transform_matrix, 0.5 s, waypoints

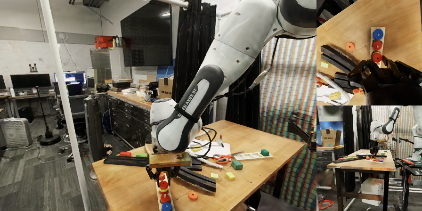R 495 80 53, -1 -1 -100, 61 79 -1, 36. Camera 130 459 508, 69 -68 -24, -70 -71 -2
matrix: -0.792 0.611 -0.007 0.495 0.611 0.792 -0.007 0.080 0.001 -0.010 -1.000 0.053; gripper: 0.036

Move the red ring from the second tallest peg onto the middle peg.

matrix: -0.792 0.611 -0.003 0.496 0.611 0.792 -0.007 0.080 -0.002 -0.007 -1.000 0.046; gripper: 0.000
